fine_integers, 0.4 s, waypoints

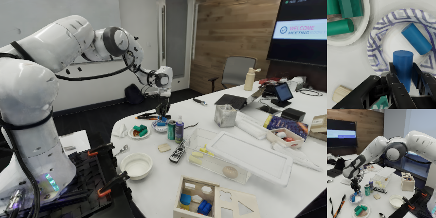R 616 315 96, -16 -7 -99, 94 29 -17, 28. Camera 124 -517 628, 47 77 -43, 85 -52 -1
61636,31496,9564,-18080,-24507,2232,2757

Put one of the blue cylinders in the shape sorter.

56144,18277,18377,-19386,-24556,1398,21
